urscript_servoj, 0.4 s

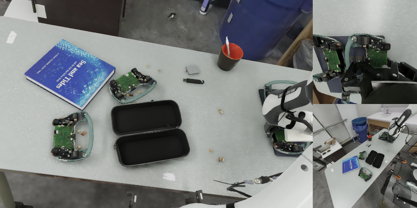R joints -50 48 2 -106 -24 160 -20, 426 -481 15, -2 -16 -99, 12 98 -16, 68. Camera 10 199 888, 52 -23 -82, -13 -97 18
servoj([-0.8766, 0.8455, 0.0311, -1.8574, -0.4243, 2.7866, -0.3428])
rq_move(44)

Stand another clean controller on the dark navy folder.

servoj([-0.8765, 0.8474, 0.0309, -1.8529, -0.4268, 2.7839, -0.3415])
rq_move(150)
